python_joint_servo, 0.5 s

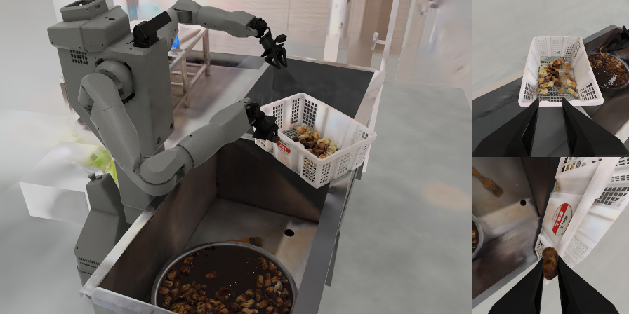R joints -67 -36 72 107 27 5 62, 591 58 175, 35 49 -80, 18 80 57, 20. L joints 68 104 -66 -116 80 35 24, 511 447 313, 66 -43 -61, -55 -84 -1, 39. Camera 968 -1457 1149, -28 78 -56, 94 34 0
right.servo_j([-1.175, -0.635, 1.253, 1.860, 0.477, 0.092, 1.089])
right.gripper.move(0.020)
left.servo_j([1.185, 1.817, -1.152, -2.029, 1.404, 0.607, 0.426])
left.gripper.move(0.039)

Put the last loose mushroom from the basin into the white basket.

right.servo_j([-1.232, -0.473, 1.221, 1.745, 0.383, 0.077, 1.145])
right.gripper.move(0.017)
left.gripper.move(0.040)
